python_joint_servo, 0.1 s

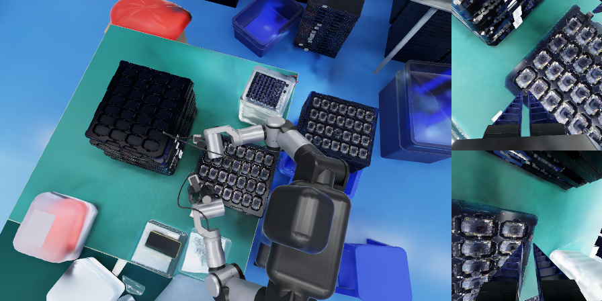R joints -40 -41 27 -88 -27 100 -76, 425 -358 72, 19 -34 -92, 22 -90 38, 23. L joints -51 15 -46 -87 32 74 74, 418 -83 71, 34 -37 -87, -73 -68 0, 13. Camera 228 58 1381, 10 -27 -96, -95 -30 -1
right.servo_j([-0.703, -0.712, 0.467, -1.535, -0.468, 1.743, -1.321])
right.gripper.move(0.023)
left.servo_j([-0.882, 0.260, -0.809, -1.520, 0.553, 1.290, 1.293])
left.gripper.move(0.013)

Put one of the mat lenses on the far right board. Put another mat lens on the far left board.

right.servo_j([-0.598, -0.728, 0.449, -1.678, -0.374, 1.703, -1.173])
right.gripper.move(0.026)
left.gripper.move(0.006)
